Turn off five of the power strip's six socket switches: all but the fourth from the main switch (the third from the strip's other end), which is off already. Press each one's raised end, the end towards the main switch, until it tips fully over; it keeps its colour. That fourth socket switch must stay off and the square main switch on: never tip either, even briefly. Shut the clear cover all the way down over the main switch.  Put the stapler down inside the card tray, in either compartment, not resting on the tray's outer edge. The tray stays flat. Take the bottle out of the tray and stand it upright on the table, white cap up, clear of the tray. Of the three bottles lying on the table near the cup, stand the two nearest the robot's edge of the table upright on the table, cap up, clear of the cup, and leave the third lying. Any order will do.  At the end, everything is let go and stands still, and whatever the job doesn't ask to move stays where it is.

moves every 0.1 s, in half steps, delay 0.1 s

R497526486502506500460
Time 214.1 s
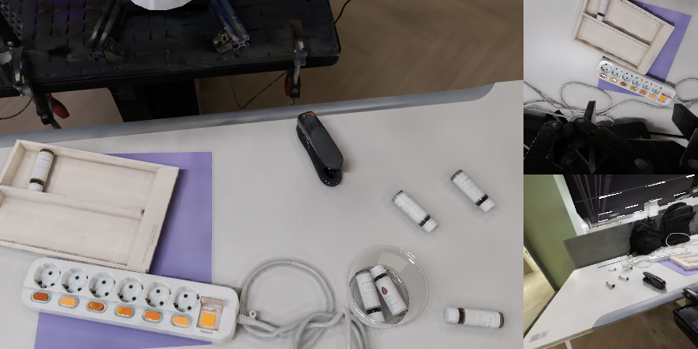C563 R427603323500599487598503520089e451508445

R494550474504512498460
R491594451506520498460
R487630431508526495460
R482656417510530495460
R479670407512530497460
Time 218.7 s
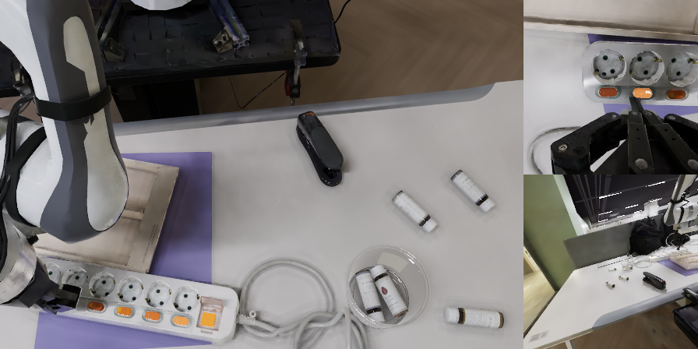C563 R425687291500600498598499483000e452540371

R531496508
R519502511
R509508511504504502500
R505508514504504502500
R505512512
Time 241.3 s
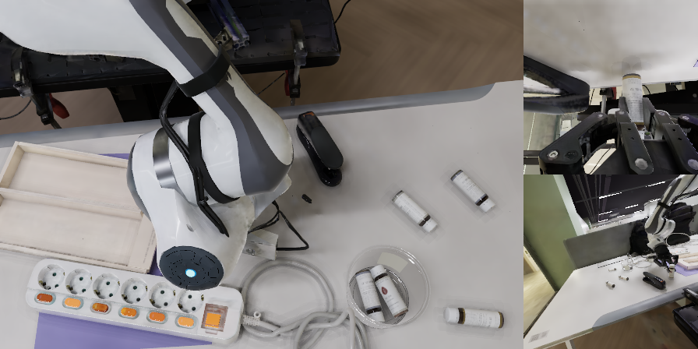C563 R496686358519559578403500524023e440551366

R498496502
R498496502
R498496502
R498496502
hold
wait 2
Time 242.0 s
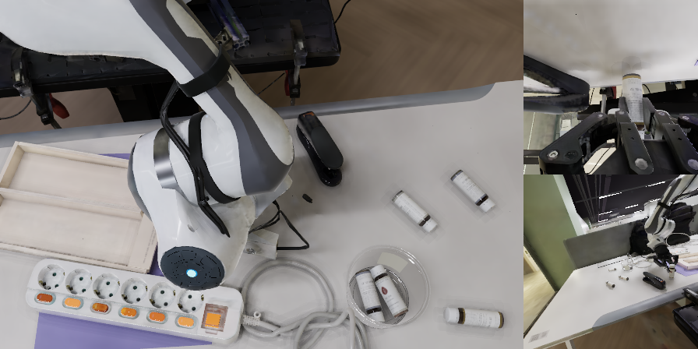C563 R495686358519559579403500523023e440552365

hold
R498504498
R498510498
R498516500
R500520500e477526492
R500522500e471532492
R504524500
R506522498
R506520498
R508516497e472528494
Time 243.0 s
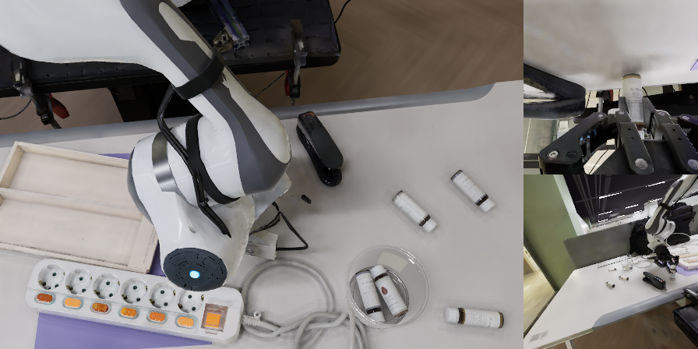C563 R494687359517559579402499522023e437554365

R508514497e472528496
R510510497500502498533
R508510497500504496533
R508510499502502496533
R506508500500502498524
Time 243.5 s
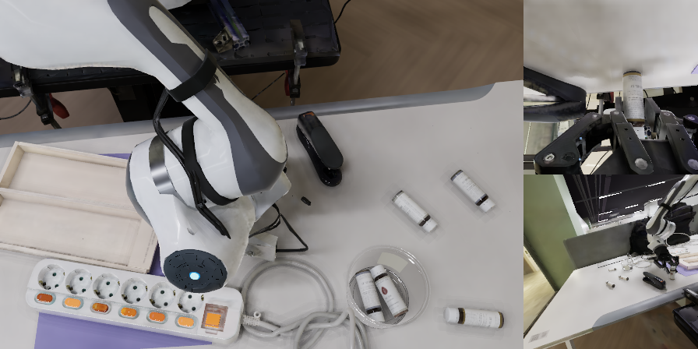C563 R495688358517559579403499522037e435556365

R506508500500502498514
R504506500
R502504500
hold
hold
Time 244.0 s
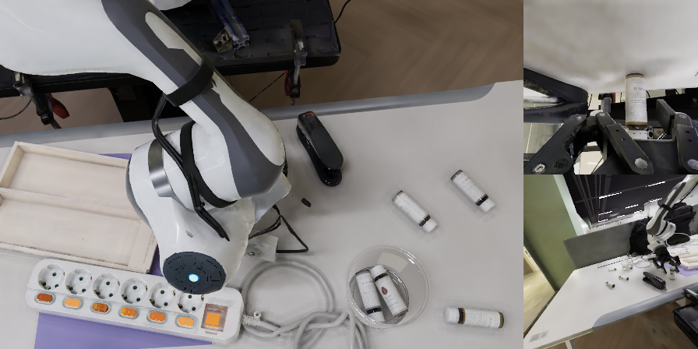C563 R495689359519558579403500523056e434557364

hold
hold
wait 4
R495472488
R492444474
R515408453492492499500
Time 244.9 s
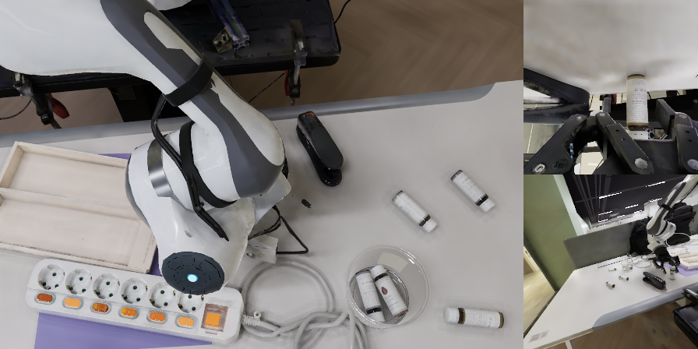C563 R496689358519559578403500524056e434557365

R536376437484484497500
R588382438474472496500e548436521
R629398447468464494500e573446511
R658428463466458496500
R672458470466458496500
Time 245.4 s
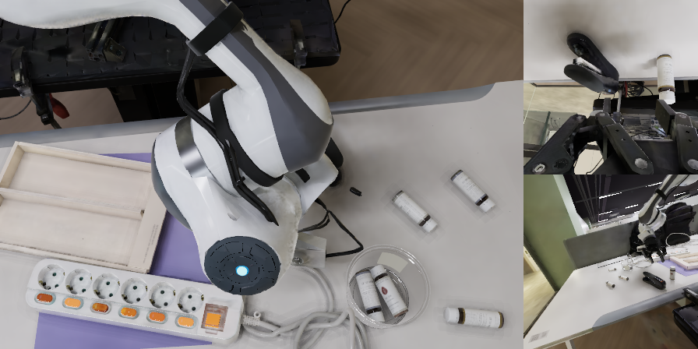C563 R510672347514569571401508512056e438550367

R680480469466458498500
R682490465466458498500
R684496461466458498500
R688502461468458498500
R690512461472458498500
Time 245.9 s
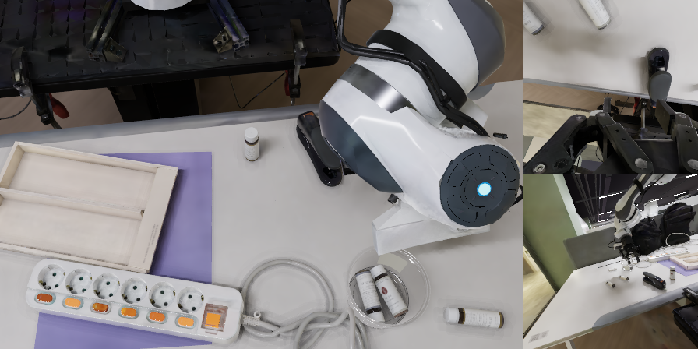C563 R544666343498584555402510482056e461550365

R690522461474458500500
R674534464476458504500
R660542467478460508500
R622552473482464507500
R591556476486468507500
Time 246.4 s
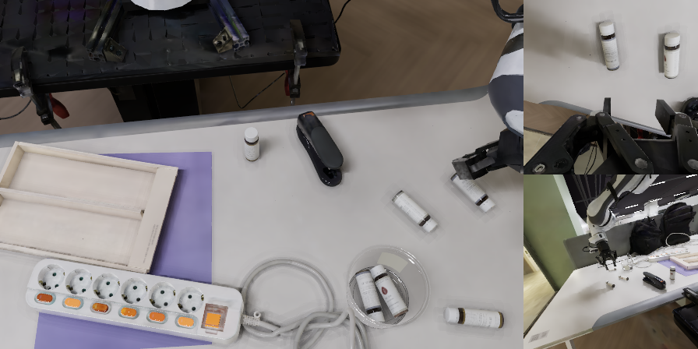C563 R579668338488593534410504456056e487561366

R547546479494476506500
R517530479500486504500
R499516480504490504500
R491506485504494504500
R489504491504494504500
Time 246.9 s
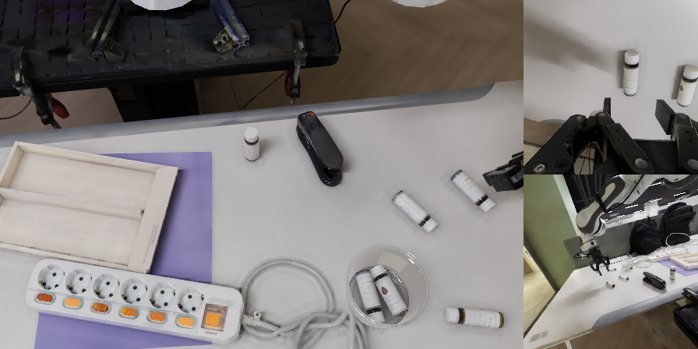C563 R588674336484595528415501448056e499570369

R492504499502492504500
R494504502502494504500
R498504504
R500502504
hold
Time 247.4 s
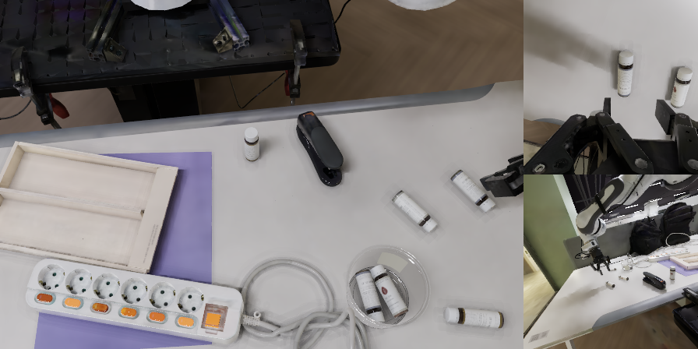C563 R587675335481594528416499445056e500572370

hold
hold
hold
hold
hold
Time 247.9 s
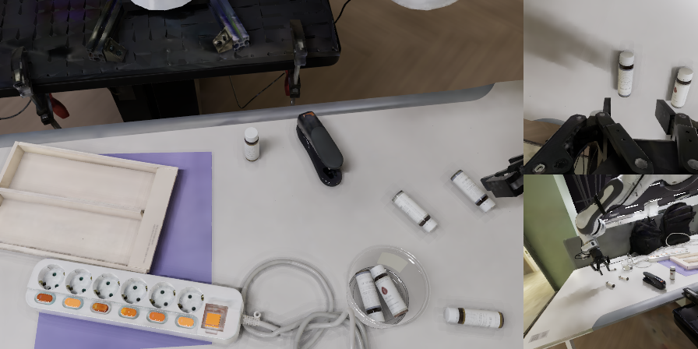C563 R587675335481594528416499445056e501572370

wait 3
R496524502500498500500
R496548504500496500500
R495578508500494500500
R497600508498492498500
R500602506496494498500
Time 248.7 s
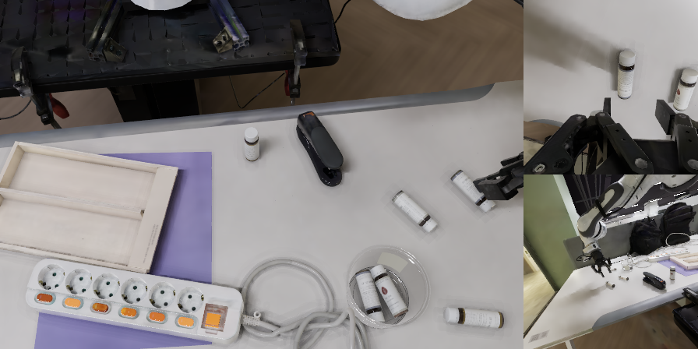C563 R586680337480593530417500444056e501575370

R502592504494494498500
R504572500494496498500
R508552495492496497500
R509532491492496497500
R511518489492496499500e498518496
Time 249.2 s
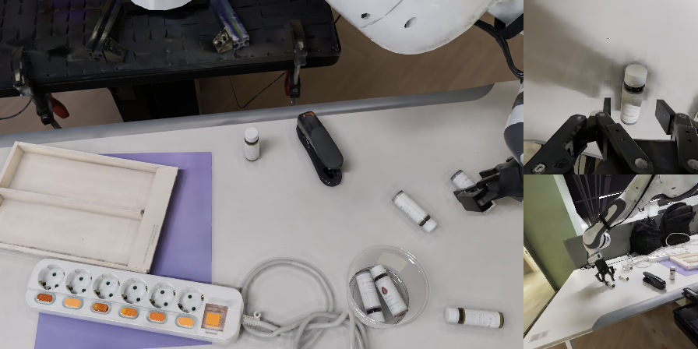C563 R584694339480593532417501444056e502581369

R509510489492496499500e496516496
R511506491492498499500
R510504493
R508504493
R506504496496502500460
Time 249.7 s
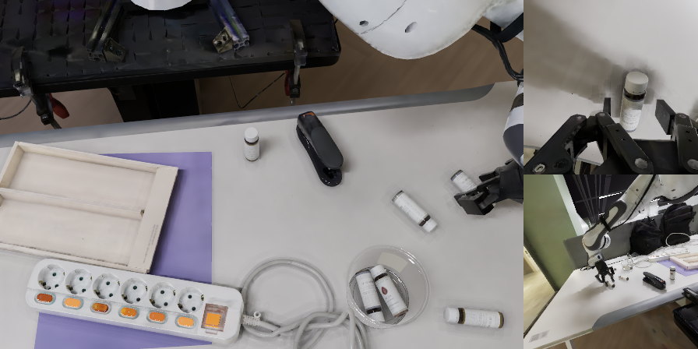C563 R585696338479594529419500441056e502583369

R504504500498504500460
R502502500500502500460
R500500500500502500460
R500498500500500500468
R500498500500500500476e492508495
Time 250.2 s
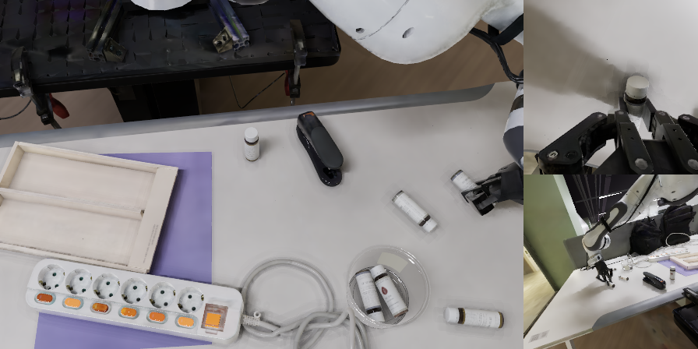C563 R585696338480594528418500442024e501584368

R496468504496506506477e492484495
R491438509495512512477
R473424520476536534490
R456418529460556555490
R443424540443570570490
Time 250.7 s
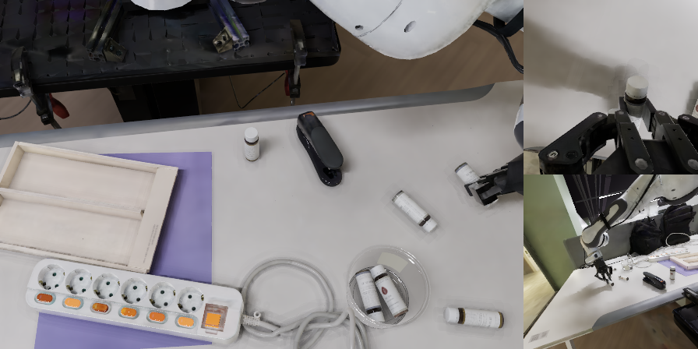C563 R585691339476593527412491453023e502582369

R435436545429574575490
R431448541417572574490
R428454537411572570490
R424460531402568565490
R424460529398566559490
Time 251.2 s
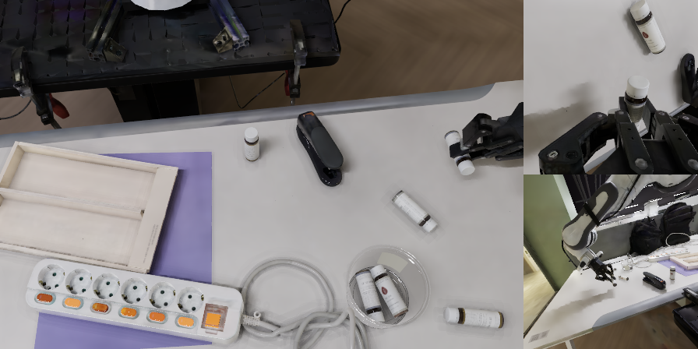C563 R576683349444583510418444511023e512575379

R426464529391560552490
R428464529385554548490
R428466531381548542490
R430468533376542539490
R430482537378534533490e552502589
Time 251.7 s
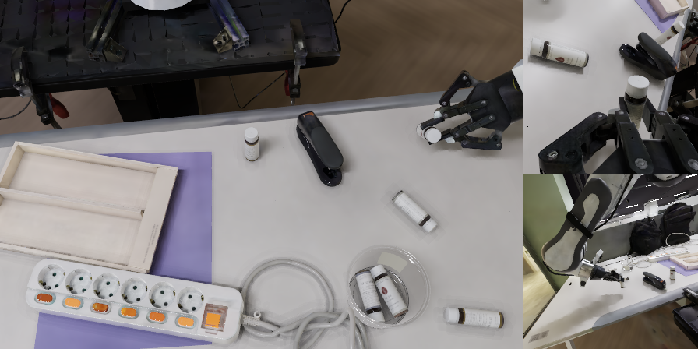C563 R563680358420559489455452576023e523576391

R431494539380526529490e548516587
R448512528415516518490
R463524521451508509490
R478524506478506504490
R486516495490506501490
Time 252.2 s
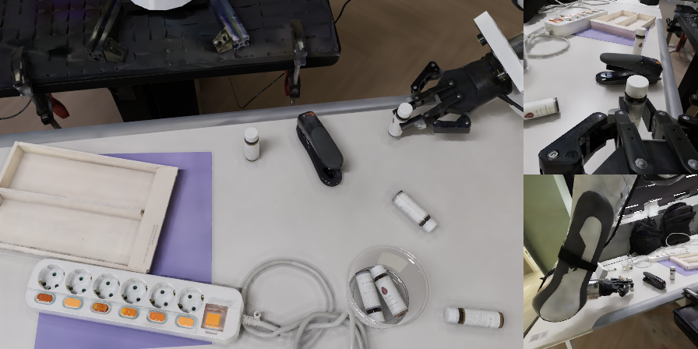C563 R554683365410535472469497595023e530581403

R493506490494504498490
R501500492
R506498496
R506496496
R506496496
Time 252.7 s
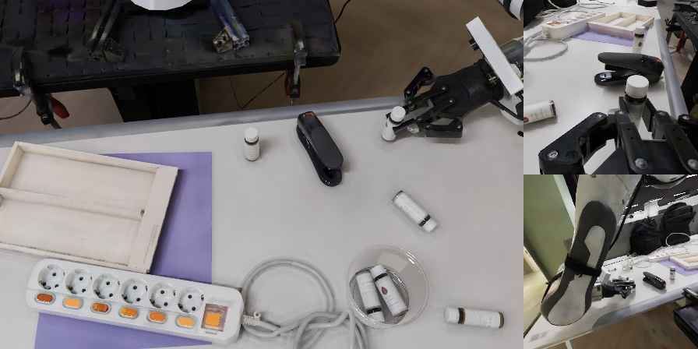C563 R553685364410533472471499596023e530582403

R504498498
R504498498
hold
R502496504
R502496506
R500496504
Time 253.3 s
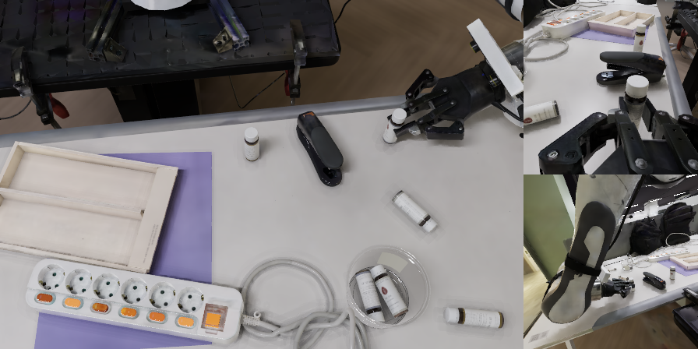C563 R553685364410534473471500596023e530583403

R500496502
R498496500
R498496498
R498496498
hold
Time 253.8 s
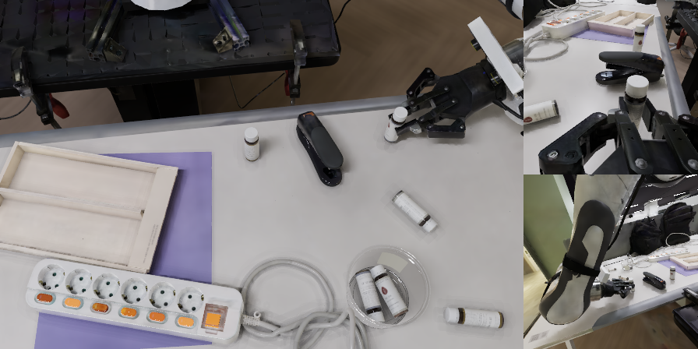C563 R553685364410534473471501596023e531582404

hold
R496500500
R496500500
R496500500
hold
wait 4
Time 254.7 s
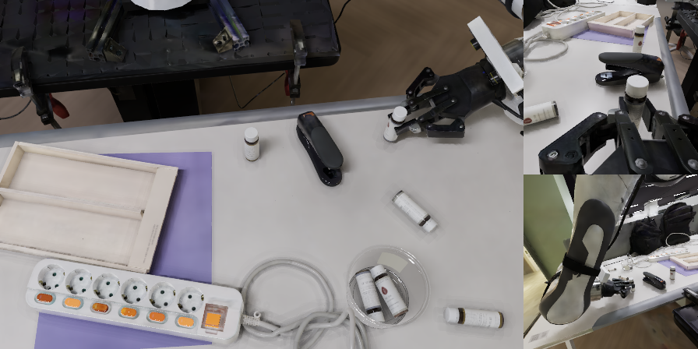C563 R553685364410534473471501596023e531582404

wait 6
R500506502
R500512502
R500518502
R500520502
R502522500
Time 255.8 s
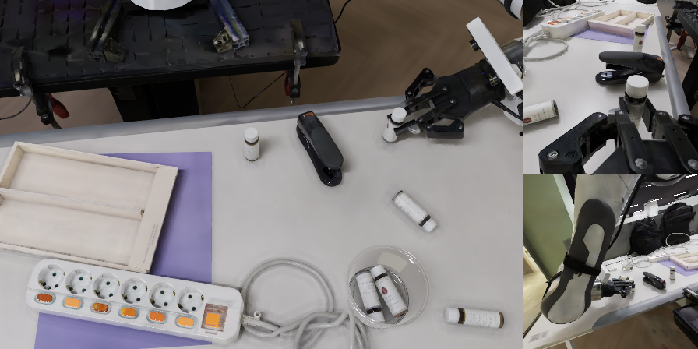C563 R553685364410534473471500596023e530582404

R502522500
R502522500
R502522500
R504520498
R504518498
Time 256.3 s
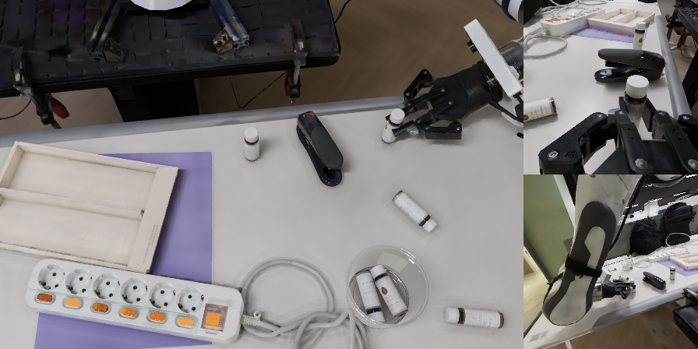C563 R553687364410535473471500596023e531582404

R504516498500502502533
R506516498498502502533
R506514498498502502533
R506512498498502502523
R504508498498500502513
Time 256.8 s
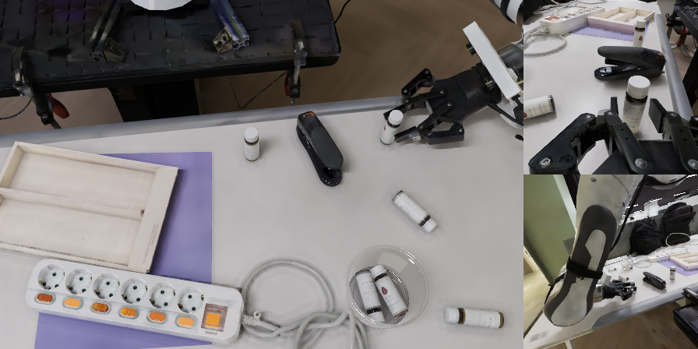C563 R553688364410535473471500596047e531584404

hold
R502496500
R502492500
R502492500
R502494498
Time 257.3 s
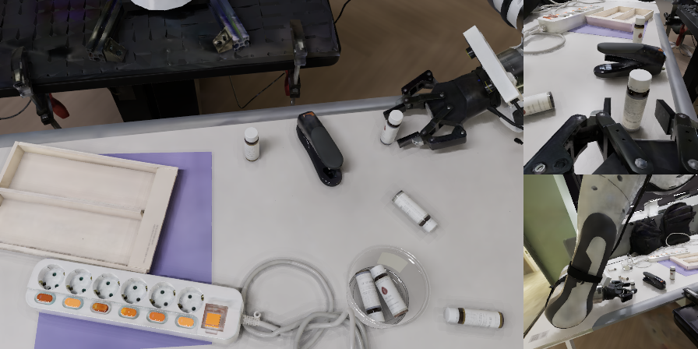C563 R553689364410534474472500596056e531586404

R500496498
R498498496
R498498496
R498498496
hold
R514476503
R531454508
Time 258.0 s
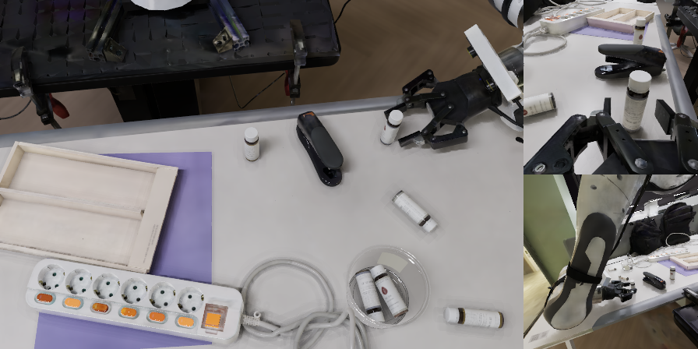C563 R553689364410534473471500596056e531586404

R550428498497512484500
R563410488492522470500
R557420454489542451500
R541436429486560437500
R523466404485574431500
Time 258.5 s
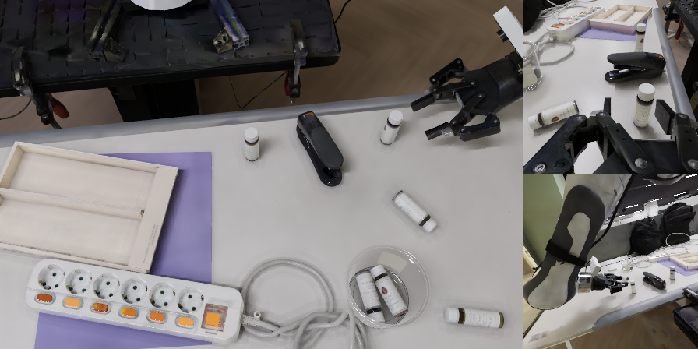C563 R562677360413543477479508597056e530581403

R512486391485582429500
R508500391487588433500
R511506399490590437500
R517510407492592442500
R524512410496594446500
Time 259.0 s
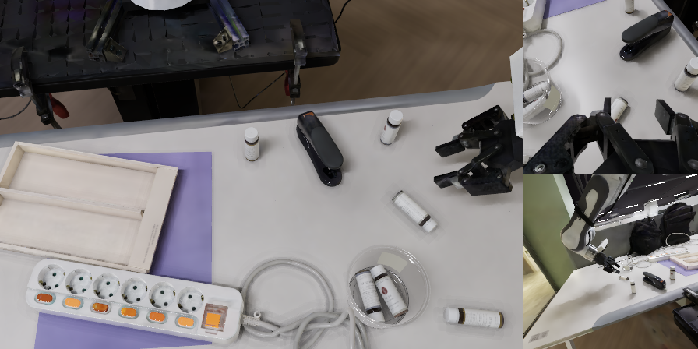C563 R563674336434574510531515594056e517571386

R527516426501588454500
R528522438503584458500
R530522466502560472500
R531520488503538482500
R532514506501522490500
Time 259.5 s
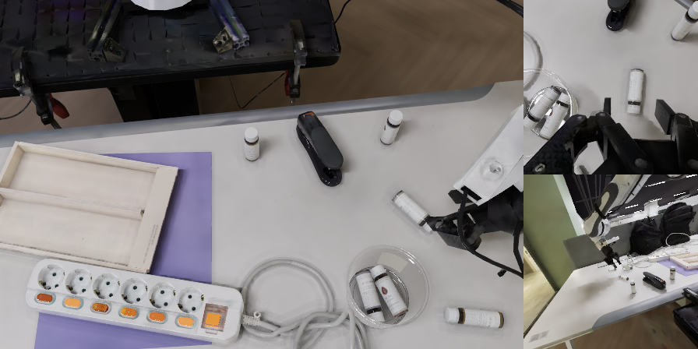C563 R562675321463587533570503571056e506571374

R535510514500516494500
R531508512500514494500
R526506506500512494500
R518504503500510496500
R508504499500506498500
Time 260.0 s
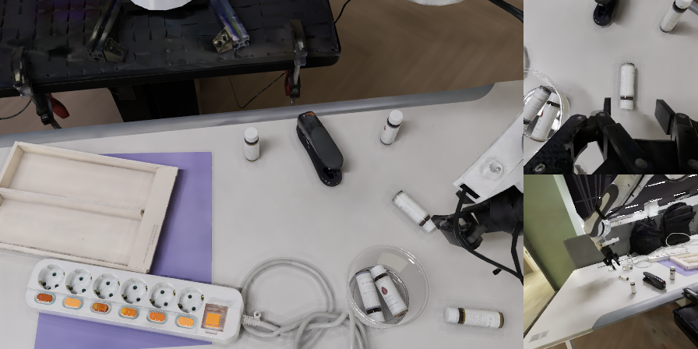C563 R566676322467588535574501567056e506572374

R504504498
R500502498
hold
hold
hold
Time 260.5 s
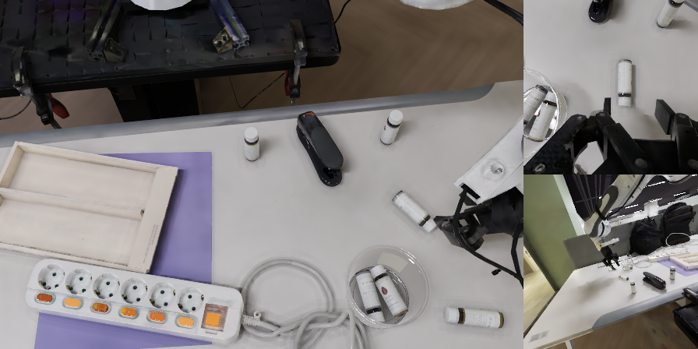C563 R567677322469588535576501565056e506573373

hold
R489520511
R481542519502500500500
R470568530
R461586541
R459582541
R461570539
R466550530
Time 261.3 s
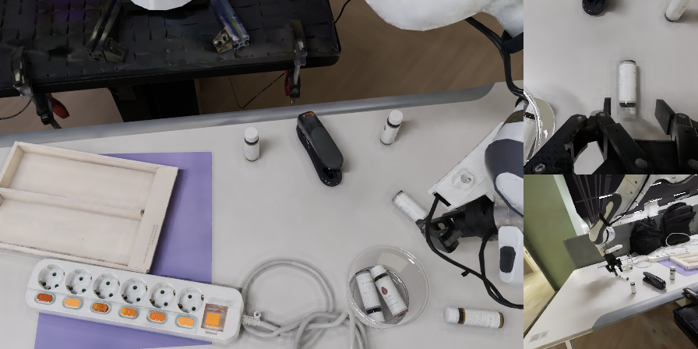C563 R564690326470588537576499565056e504574372

R472534524
R477516516
R483506509
R484498505
R484496503
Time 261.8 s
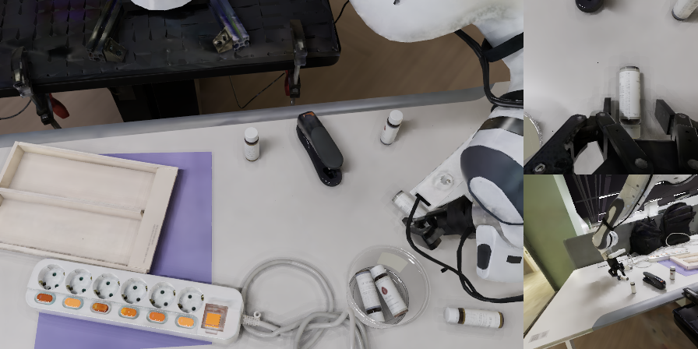C563 R562696329471588538577498564056e503574371

R484494503
R484494503
R484494503496498502460
R486492501496498502460
R488490499496498502460
R492492497498498502460
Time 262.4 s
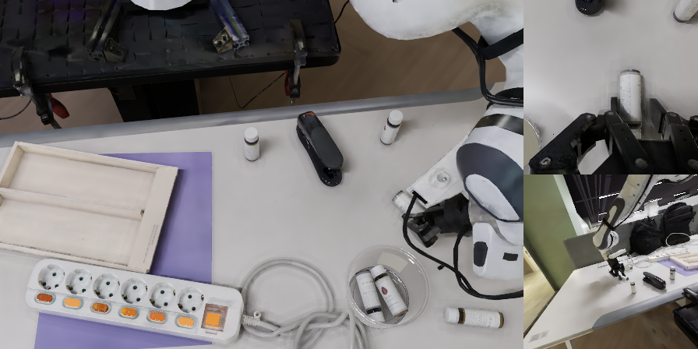C563 R560697330470588537576499564037e503573371

R496496496498500502468
R498500496498500502477
R500474498494502504477
R502446498490506505477
R502428498465520516490
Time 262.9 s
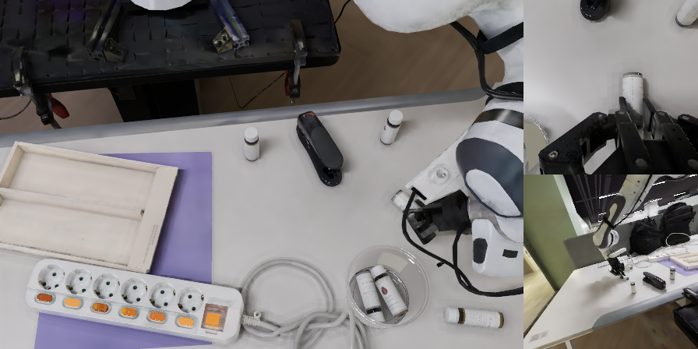C563 R559695330469588536577501564023e503569373

R502420498440532528490
R500428502420540534490
R501440510410544534490
R499454514406548527490
R495464510403548519490
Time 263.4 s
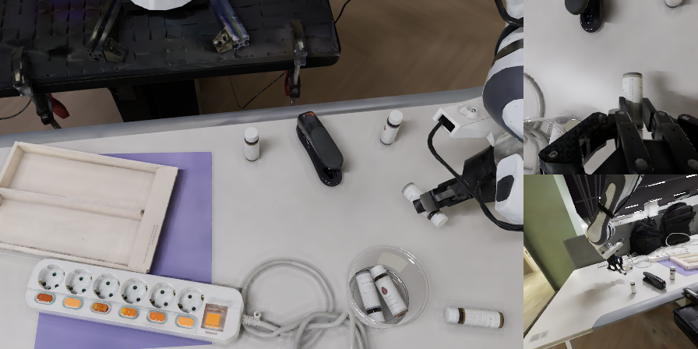C563 R560683328459591507586536537023e507555383

R494472506400546509490
R496476502400544503490
R500478502397542495490
R506480502397538487490
R510486499396534479490
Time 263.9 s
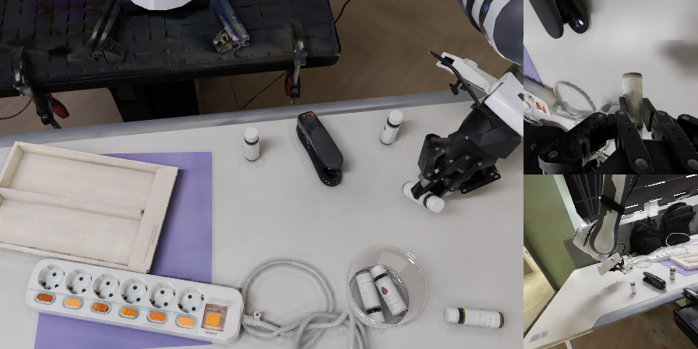C563 R558679328449578465586548481023e516548401

R514490499396530473490e564532606
R518504497402522471490e565552602
R524520494406516469490
R530538494434506479490
R532548492459500489490
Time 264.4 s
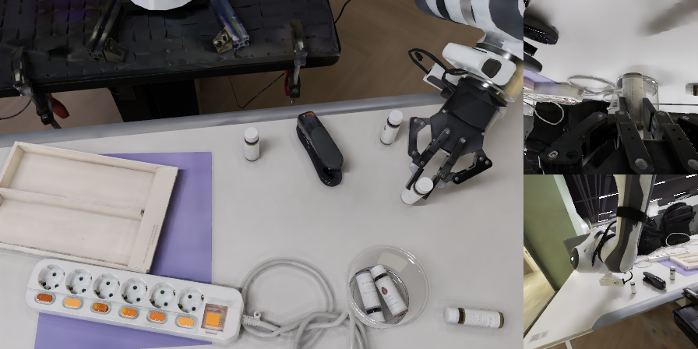C563 R555678329449555433583510445023e525550417

R533544486480498495490
R539534479488496499490
R543520479492496499490
R545514483494494498490
R545510489496494500490
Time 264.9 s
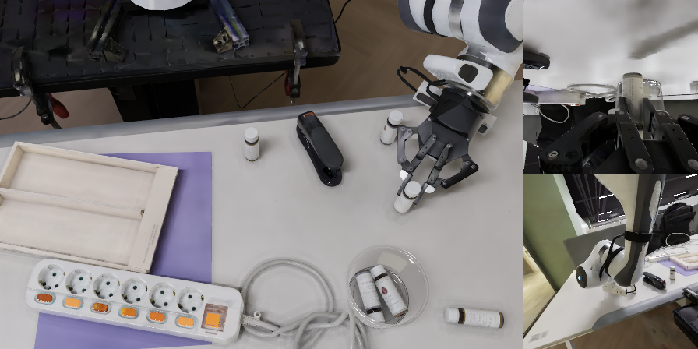C563 R554684329450548428582501443023e529557421

R543510491496494500490
R543510491496494500490
R541510491496494500490
R540508493496494500490
R534504496
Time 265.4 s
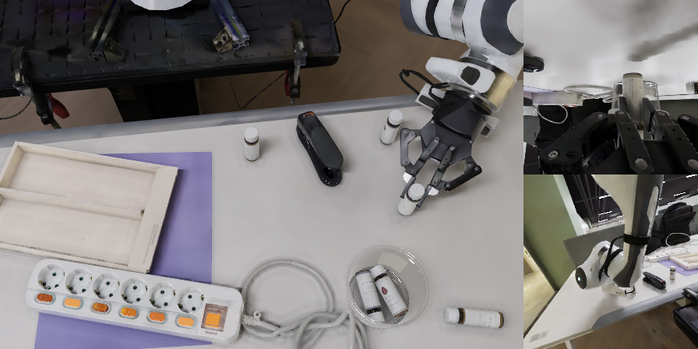C563 R556685328450548428583500444023e530559421

R526500498
R516494499
R506492500
R498490500
R494492502
